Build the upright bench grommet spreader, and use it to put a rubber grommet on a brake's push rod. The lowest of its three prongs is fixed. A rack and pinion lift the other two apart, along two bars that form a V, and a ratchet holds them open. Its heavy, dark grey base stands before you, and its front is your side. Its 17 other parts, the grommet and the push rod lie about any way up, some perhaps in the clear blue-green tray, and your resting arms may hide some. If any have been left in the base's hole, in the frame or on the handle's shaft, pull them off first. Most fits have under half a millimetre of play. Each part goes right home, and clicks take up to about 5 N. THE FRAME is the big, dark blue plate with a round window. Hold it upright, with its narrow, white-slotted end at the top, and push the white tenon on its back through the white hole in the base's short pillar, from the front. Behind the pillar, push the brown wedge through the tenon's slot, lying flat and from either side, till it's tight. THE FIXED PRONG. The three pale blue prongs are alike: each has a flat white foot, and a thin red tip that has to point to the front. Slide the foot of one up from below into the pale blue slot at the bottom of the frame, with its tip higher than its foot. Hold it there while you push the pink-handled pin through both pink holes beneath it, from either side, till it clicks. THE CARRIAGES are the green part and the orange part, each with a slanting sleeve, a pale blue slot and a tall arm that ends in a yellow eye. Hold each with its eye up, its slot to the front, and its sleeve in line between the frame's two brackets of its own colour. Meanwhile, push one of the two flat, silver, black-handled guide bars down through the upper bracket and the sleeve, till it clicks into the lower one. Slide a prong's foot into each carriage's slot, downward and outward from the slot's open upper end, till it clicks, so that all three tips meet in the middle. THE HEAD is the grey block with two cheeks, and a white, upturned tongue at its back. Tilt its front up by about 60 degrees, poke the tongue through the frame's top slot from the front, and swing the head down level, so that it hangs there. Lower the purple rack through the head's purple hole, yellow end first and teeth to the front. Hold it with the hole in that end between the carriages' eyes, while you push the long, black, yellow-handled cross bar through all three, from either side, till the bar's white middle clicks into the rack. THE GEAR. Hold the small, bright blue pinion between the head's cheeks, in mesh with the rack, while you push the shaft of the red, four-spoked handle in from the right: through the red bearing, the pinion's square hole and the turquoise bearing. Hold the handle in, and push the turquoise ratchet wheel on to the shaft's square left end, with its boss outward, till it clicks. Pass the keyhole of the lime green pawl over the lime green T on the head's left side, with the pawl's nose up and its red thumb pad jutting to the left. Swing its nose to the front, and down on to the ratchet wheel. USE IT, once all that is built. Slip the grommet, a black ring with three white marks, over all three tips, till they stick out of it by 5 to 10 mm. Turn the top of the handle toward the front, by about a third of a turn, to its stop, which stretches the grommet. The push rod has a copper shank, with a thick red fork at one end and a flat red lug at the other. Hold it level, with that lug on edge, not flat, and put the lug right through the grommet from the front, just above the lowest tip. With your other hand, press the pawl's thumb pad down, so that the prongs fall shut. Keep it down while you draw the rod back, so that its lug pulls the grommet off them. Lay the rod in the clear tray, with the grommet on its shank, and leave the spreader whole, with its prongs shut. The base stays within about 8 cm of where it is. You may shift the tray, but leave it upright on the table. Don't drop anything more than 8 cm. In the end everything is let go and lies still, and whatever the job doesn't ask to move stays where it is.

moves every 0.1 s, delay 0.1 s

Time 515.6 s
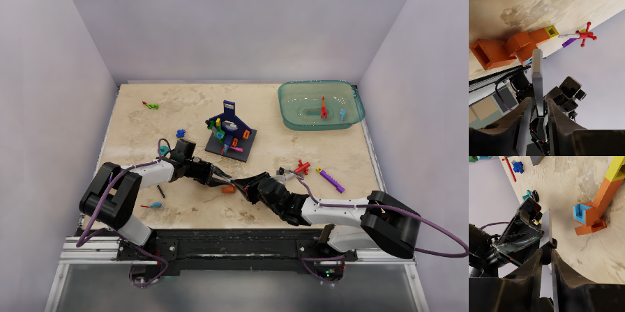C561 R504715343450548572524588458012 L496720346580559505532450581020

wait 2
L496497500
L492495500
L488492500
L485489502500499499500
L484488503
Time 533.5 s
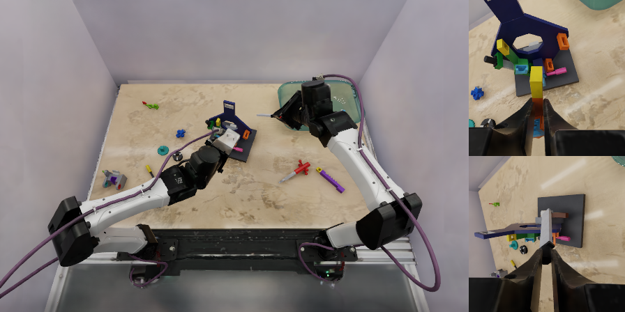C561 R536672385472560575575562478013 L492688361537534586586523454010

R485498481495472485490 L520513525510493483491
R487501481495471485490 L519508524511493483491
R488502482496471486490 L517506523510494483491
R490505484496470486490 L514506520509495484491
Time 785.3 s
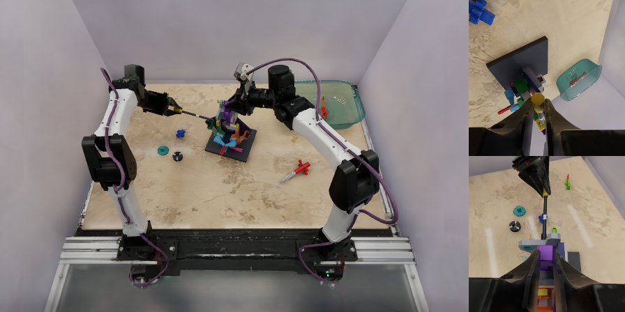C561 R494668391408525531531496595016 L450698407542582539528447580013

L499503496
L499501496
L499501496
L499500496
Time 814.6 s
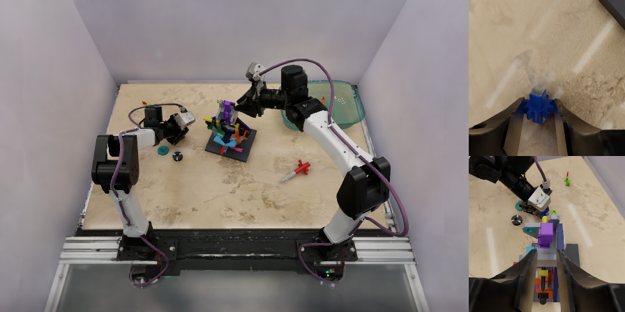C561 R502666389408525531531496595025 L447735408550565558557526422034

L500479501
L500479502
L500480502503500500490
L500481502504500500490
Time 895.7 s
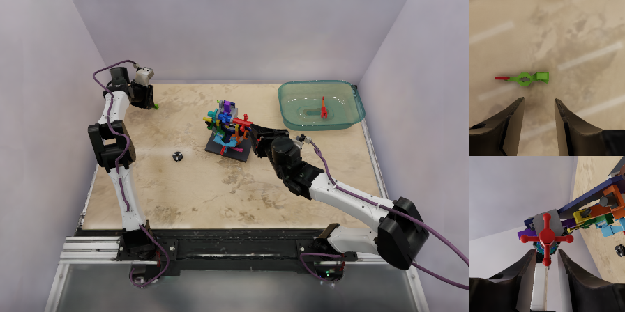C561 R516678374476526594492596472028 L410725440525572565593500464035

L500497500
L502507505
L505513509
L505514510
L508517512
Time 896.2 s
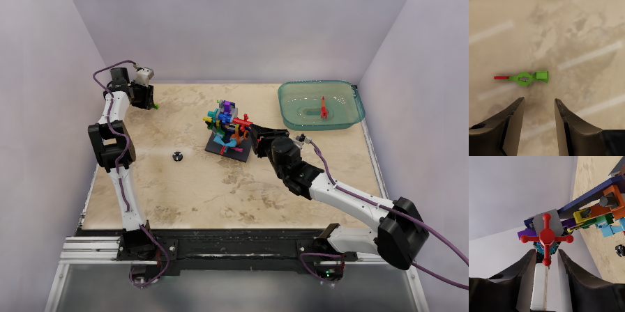C561 R516678374476526594492596472028 L410725440525572565593500464035

L510520513501501499500
L510517514
L509512514
L507507515503500500494
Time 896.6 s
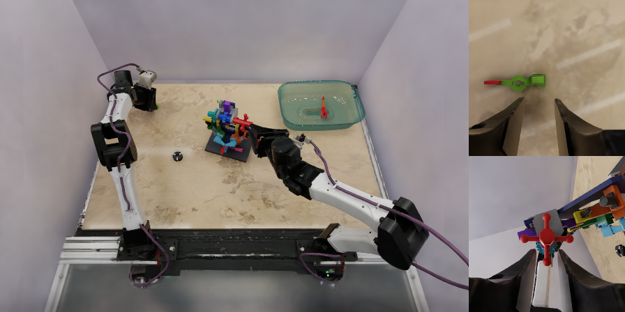C561 R516678374476526594492596472028 L411731441526573563593499463035

L505502516504500500494
L505500517504500500493
L505501517504499500500
L505503516503499500500
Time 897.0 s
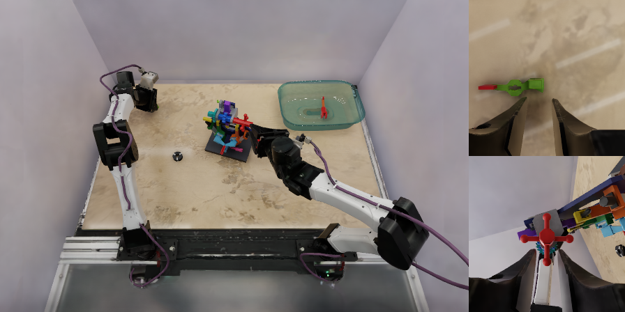C561 R516678374476526594492596472028 L412732442526573563593499463029

L506505515
L505505515
L505505514
L504505513
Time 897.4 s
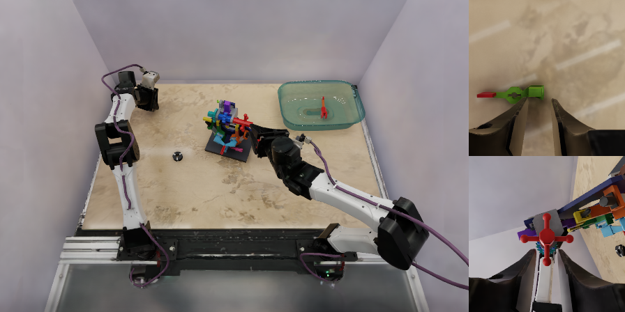C561 R516678374476526594492596472028 L413734444527572564593499462028

L504504513
L503503512
L503502511
L503501510
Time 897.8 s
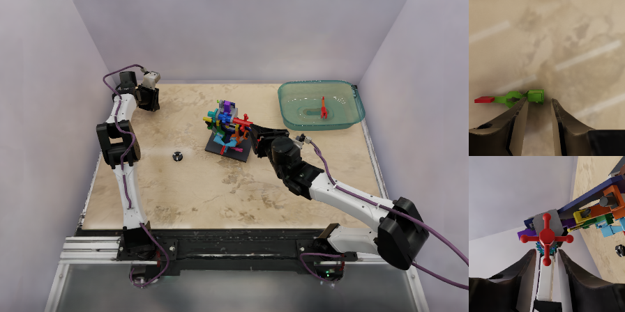C561 R516678374476526594492596472028 L413735445527572564593499462028

L503501509
L503501509
L503501509
L502502507
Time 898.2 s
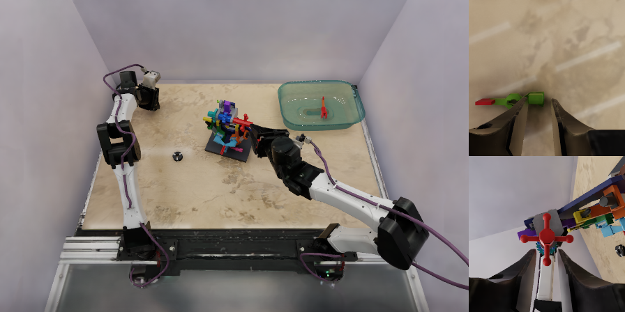C561 R516678374476526594492596472028 L414735446527572564593499462028

L501502504
L499500503
L497499502
L498499502
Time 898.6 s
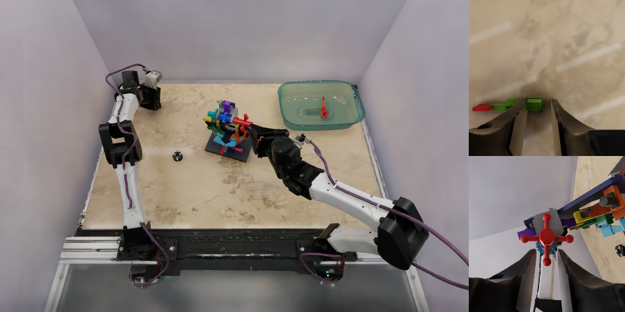C561 R516678374476526594492596472028 L414735447526572565593500463028

L498499501
hold
hold
hold
L499500500500500500473
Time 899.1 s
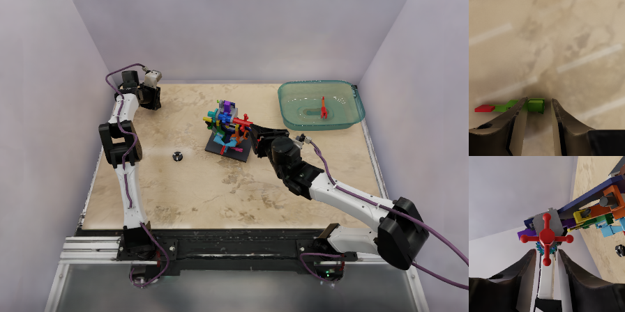C561 R516678374476526594492596472028 L414735447526571565593500463028

L499500500500501500473
L499500500500500500483
L499500499500500500486
L499500499500501500486
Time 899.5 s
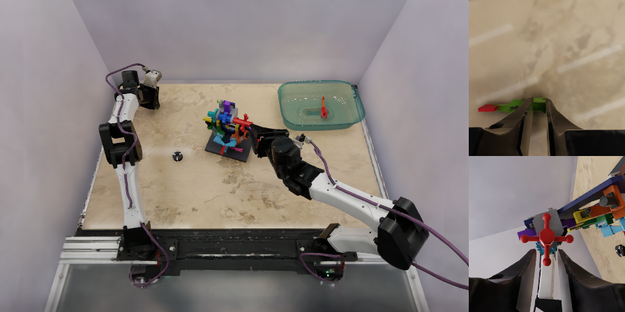C561 R516678374476526594492596472028 L414735447526571566593500463015

L500500499500501500486
L500495499
L500489498
L500484498
L500479498
L501483497
L501487496
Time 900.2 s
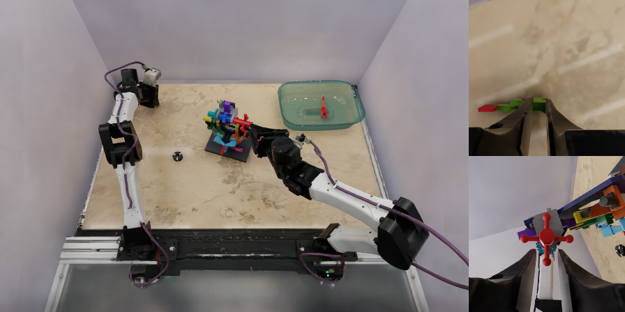C561 R516678374476526594492596472028 L414732448526570566593501463015

L501494495
L501495494
L501494496
L501494496
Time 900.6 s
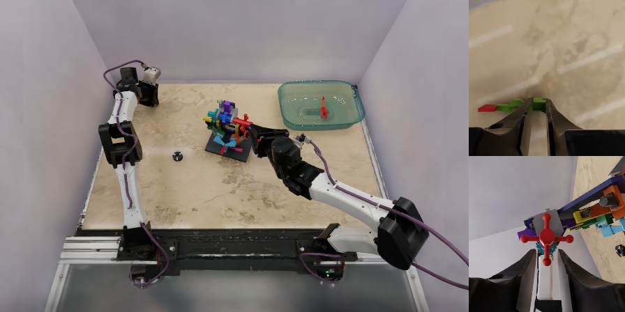C561 R516678374476526594492596472028 L414731448526571566593500463015

L501493497
L501492499
L501492500
L501491501
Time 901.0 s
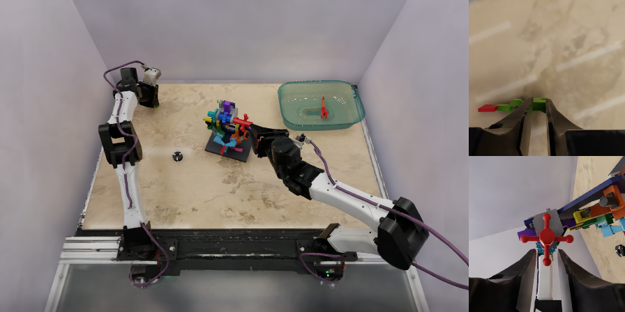C561 R516678374476526594492596472028 L414732447526572564593499463015

L501492501
L501493501
L501493501
L501484500501500499490
L502475500
L512466498499499493490
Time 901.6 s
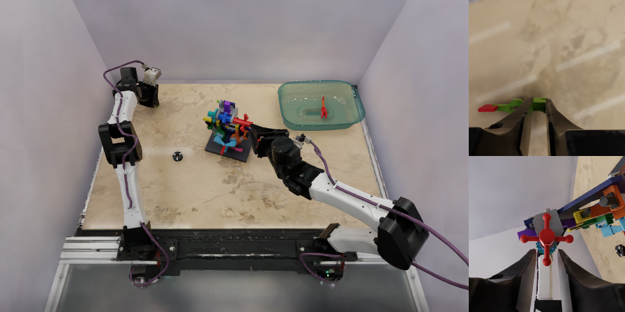C561 R516678374476526594492596472028 L415731447527572564593499463015

L523463495497498487490
L534468491494497480490
L543476488492497475490
L549478488491497472490
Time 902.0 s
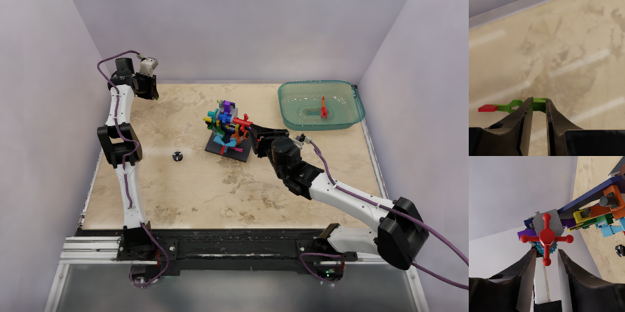C561 R516678374476526594492596472028 L418719447532568566593491464015

L553474489491498471490
L554468490492498470490
L553462491493498470490
L551460491493498470490
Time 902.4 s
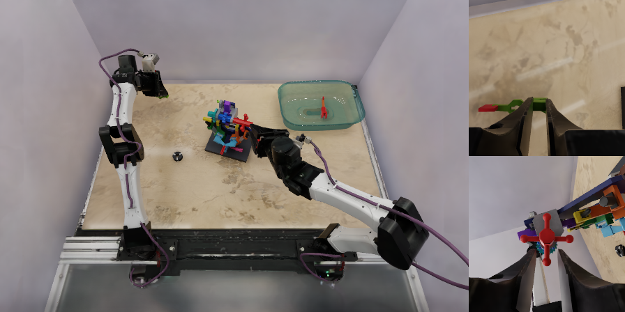C561 R516678374476526594492596472028 L430713445547563562588466467015

L549459491493498470490
L548461490492499470490
L548464489491500471490
L547465488490501471490
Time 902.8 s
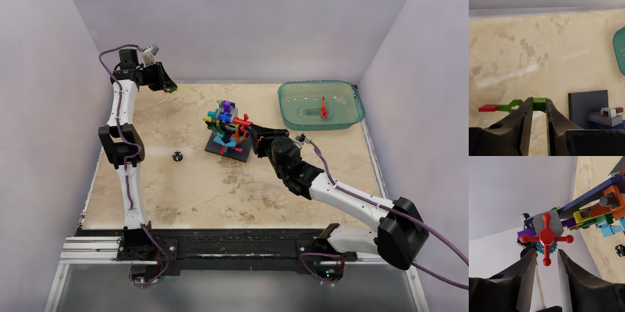C561 R516678374476526594492596472028 L442699443560552561577443471015

L546464487490501471490
L544462485489501471490
L542460483490501471490
L540457481490502472490
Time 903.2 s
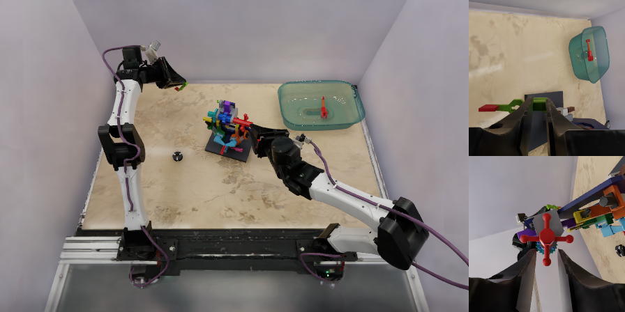C561 R516678374476526594492596472028 L453689439572540557560423478015

L539457478491502472490
L538457473491503472490
L537459467491504472490
L533463464492504474490
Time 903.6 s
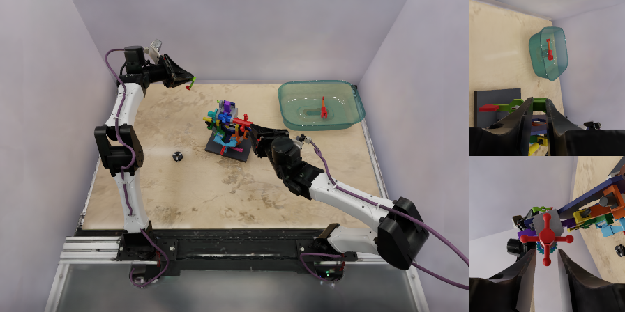C561 R516678374476526594492596472028 L463677431581526553539409486015

L529467464493504477490
L523474470495503481490
L520479469495504483490
L519485467495504484490
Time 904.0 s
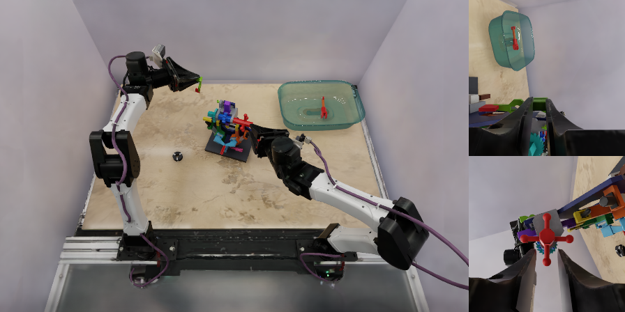C561 R516678374476526594492596472028 L471667420586512549519402491015

L518490465494504485490
L514493475495503489490
L515495480497502491490
L514500485498501493490
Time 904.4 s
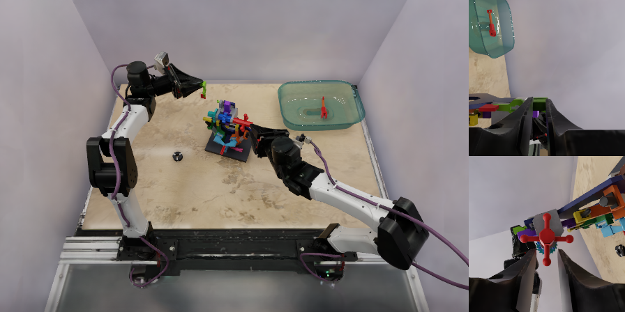C561 R516678374476526594492596472028 L475663410589504546507400495015

L515507484496501493490
L515509487496501494490
L513508490496500495490
L508507495497499496490
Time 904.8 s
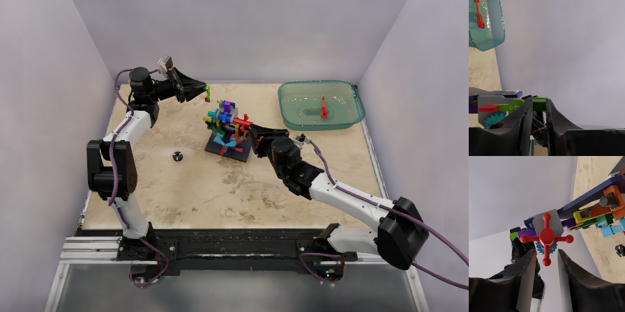C561 R516678374476526594492596472028 L478662405590500543501400497015

L507507498498498497490
L507509500498498498490
L508511501498498499490
L509513501497498499490
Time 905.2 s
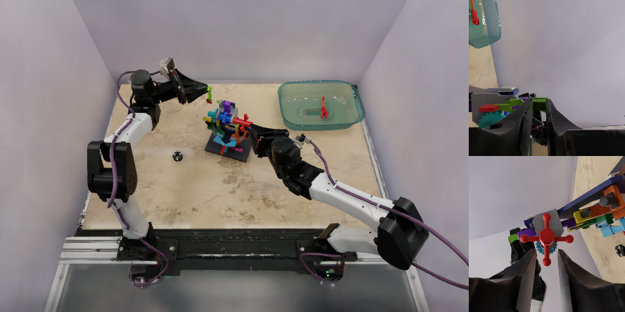C561 R516678374476526594492596472028 L479661403591498542500400496015

L508513502497497499490
L508514502497497499490
L507514503497496499490
L508513503497496499490
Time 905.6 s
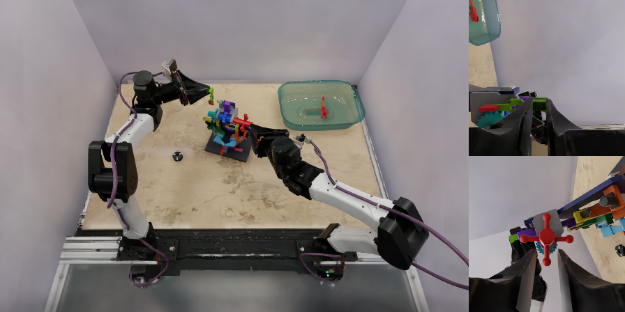C561 R516678374476526594492596472028 L481662402591498541500400497015

L506512504497496499490
L505511504498496499490
L503511504498496499490
L503510505498496499490
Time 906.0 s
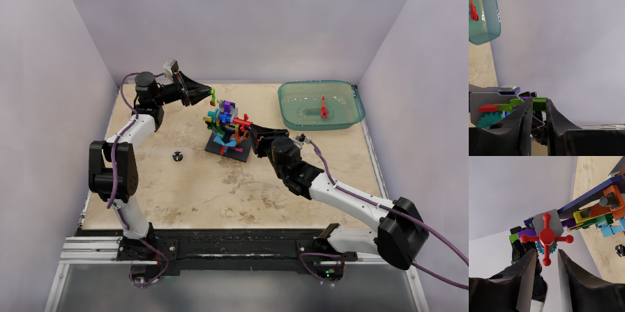C561 R516678374476526594492596472028 L482663401591498541500400497015

L503510505498496499490
L503510505498496499490
L503509504497497499490
L502507503498498499490
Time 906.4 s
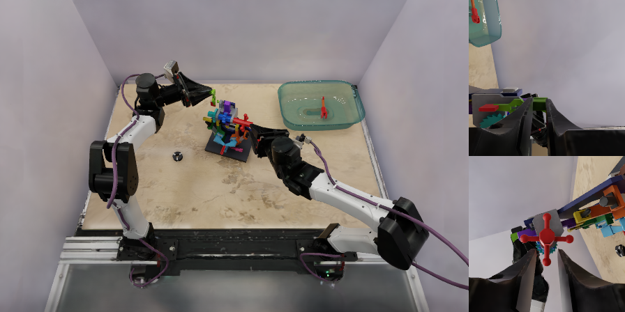C561 R516678374476526594492596472028 L483664402591498542499400497015

L500504503
L499503502
L500503502
L500504501
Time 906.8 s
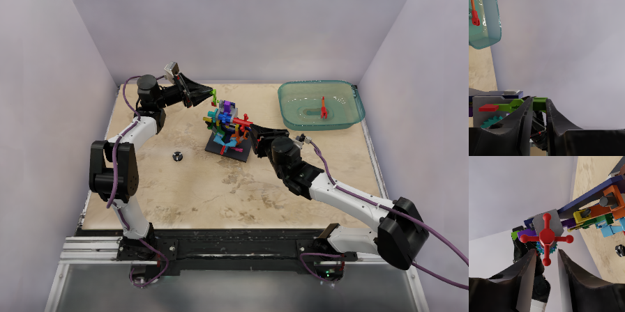C561 R516678374476526594492596472028 L483664402590498544499400497015

L500504501
L500504501
L500504501
L500504501
L500504501
L500504501
L501504500
L501504499
L502503498
L503503497500501500490
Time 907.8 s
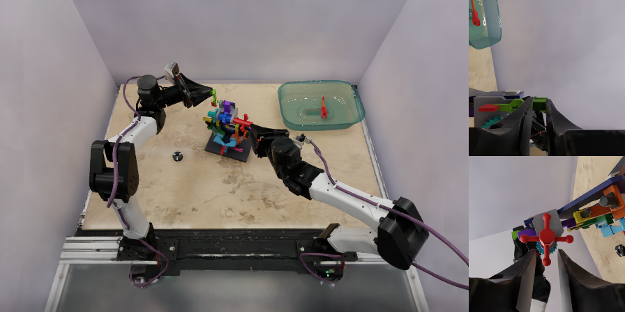C561 R516678374476526594492596472028 L483665402590498544499400498015

L504502496
L504501495502502500490
L504499496
L503498497
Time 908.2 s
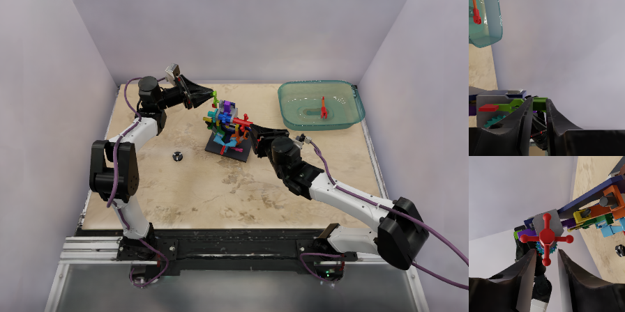C561 R516678374476526594492596472028 L483666402590498544499400499015

L502498497
L502499497
L502499497
L502499498
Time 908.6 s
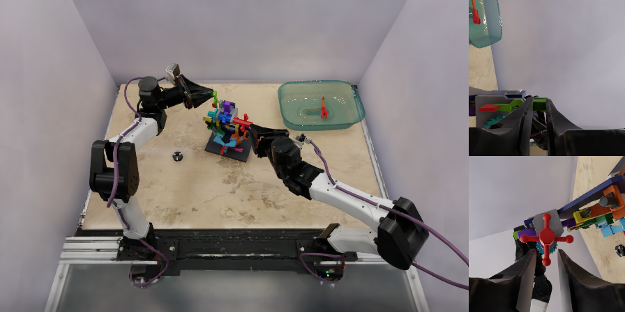C561 R516678374476526594492596472028 L483665402590498544499400498015

L501499498
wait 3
L501500499
L502500499
L503500498
L503500498
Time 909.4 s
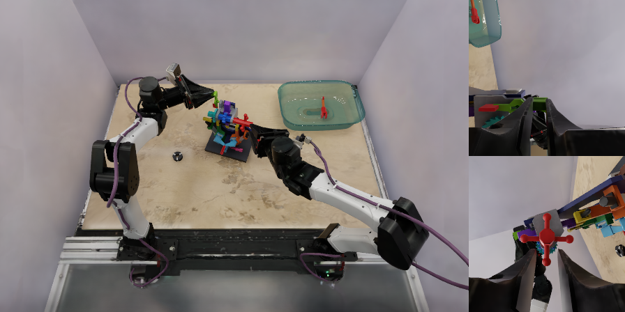C561 R516678374476526594492596472028 L484665401590497543498400497015

L503499499
L503499499
L503499498
L503499498
L503499498
L503499498
L503499498
L502499498
L502499498
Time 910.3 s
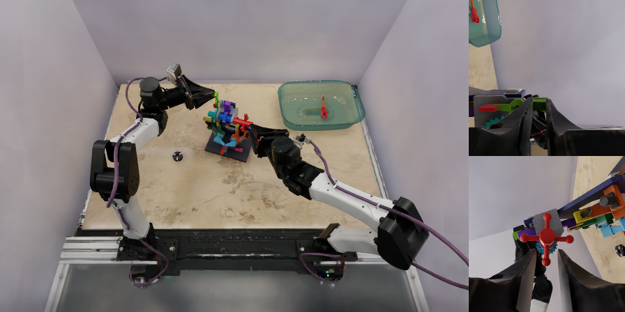C561 R516678374476526594492596472028 L485666401590497543498400497015

L502500498
L501500498
L501500498
L501500498
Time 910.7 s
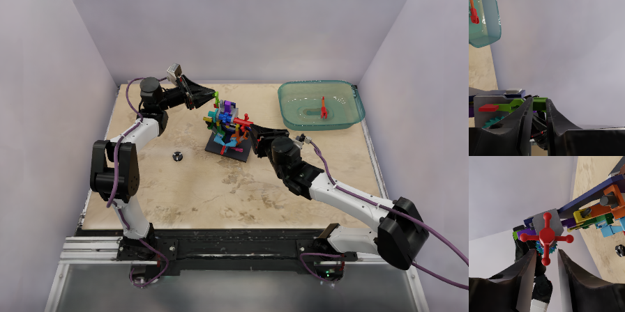C561 R516678374476526594492596472028 L485665401590497543498400497015

hold
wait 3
L501500499
L502500499
L502500499
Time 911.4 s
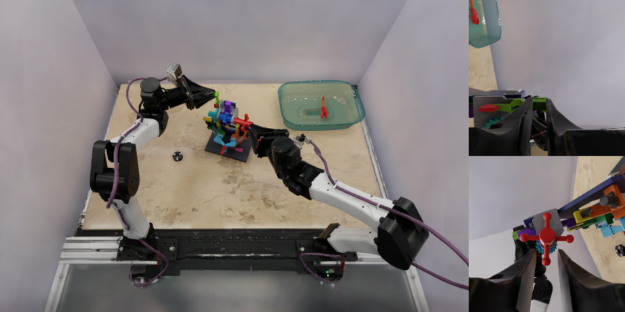C561 R516678374476526594492596472028 L485665401590497543498400497015

L502500499
hold
hold
L496500501
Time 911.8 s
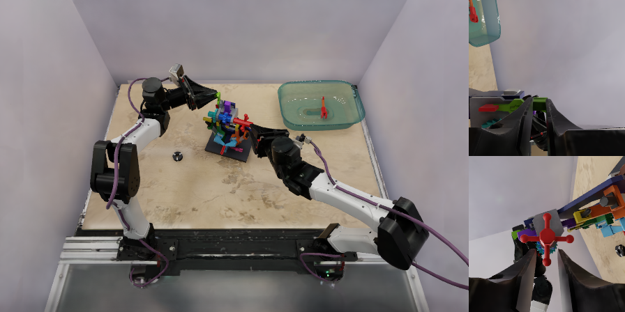C561 R516678374476526594492596472028 L487665400590497543498400497015

L496500501
L497500501
L497500501
L497500501
L497500501
L497500501
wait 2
L500500499
L501500499
L502500499
L503500499
L503500499
L503500499
L503500499
L503500499
L502500499501501499490
L502500499503501499490
L502500498504501498490
L502500498506500498490
L502499498506501498490
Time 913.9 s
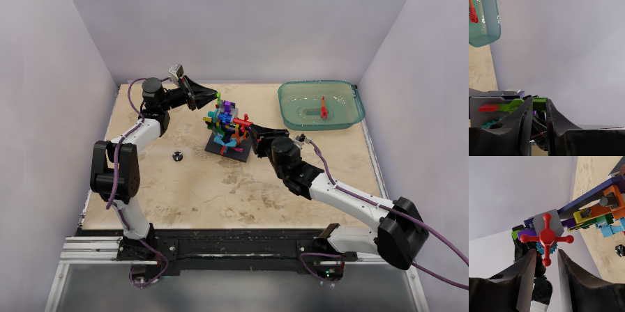C561 R516678374476526594492596472028 L486665400590497543498400496015

L502499498506501497490
L502500498506501497490
L502499498507501497490
L502500498506501497490
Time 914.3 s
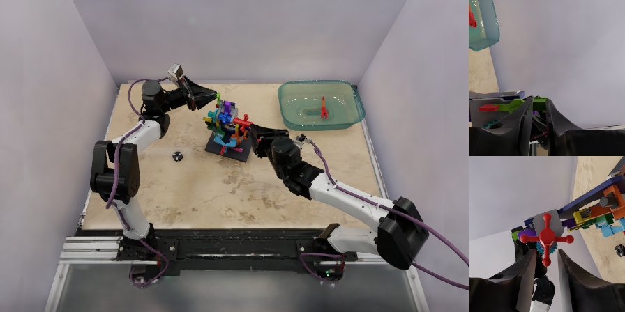C561 R516678374476526594492596472028 L486665400590494544498400491015

L502500498506502497490
L502500498507502497490
L502500498507502496490
L502500498507502496490
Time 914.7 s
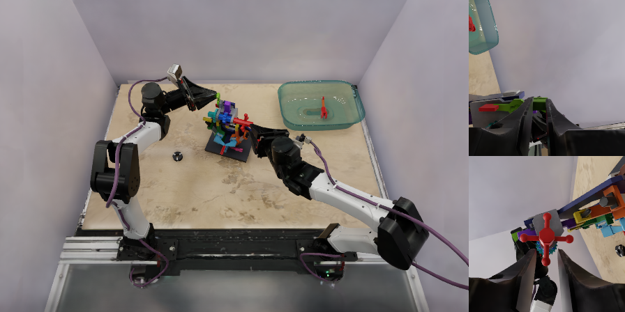C561 R516678374476526594492596472028 L486665399589491544497401486015

L502500498506502496490
L501500498506502496490
L501500499506502496490
L501500498506502496490
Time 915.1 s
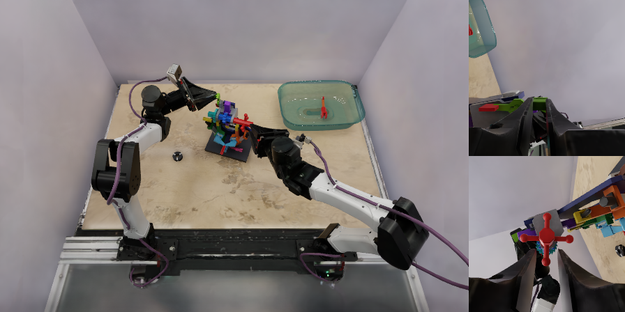C561 R516678374476526594492596472028 L486665399589487543495402480015

L501500498506502496490
L501500498506502496490
L500500498506502496490
L500500498506502496490
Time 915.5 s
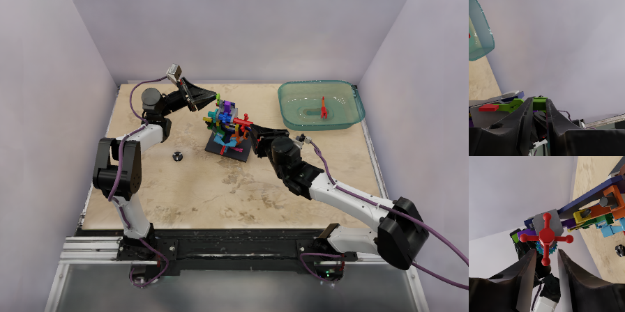C561 R516678374476526594492596472028 L486665399589484542494403476015

L500500498507502496490
L500500498507501496490
L500500498507501496490
L499500499506501496490
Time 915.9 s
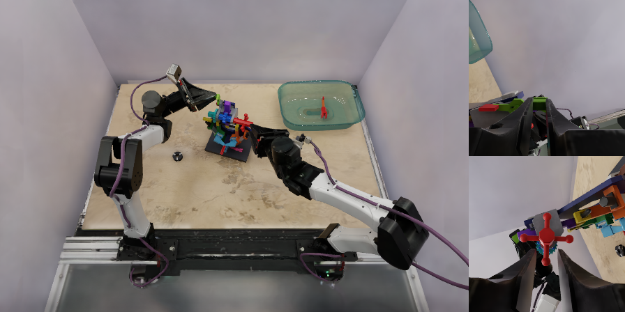C561 R516678374476526594492596472028 L486664398589480540492405471015

L499500499506501496490
L499500499506501496490
L499500498507501496490
L499501498507501496490
